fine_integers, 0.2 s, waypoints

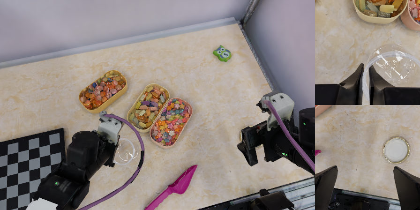R 203 -292 199, 62 11 -78, 18 -98 0, 86. L 307 96 89, 56 -46 -69, -63 -78 1, 7. Camera 152 0 740, 36 -10 -93, -24 -97 1
20306,-29200,19896,-28955,-2599,-10250,8580,30712,9569,8855,25115,-8824,10768,670

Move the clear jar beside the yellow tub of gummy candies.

20281,-29211,19868,-28961,-2598,-10230,8580,29972,10442,6086,25685,-9064,9972,0
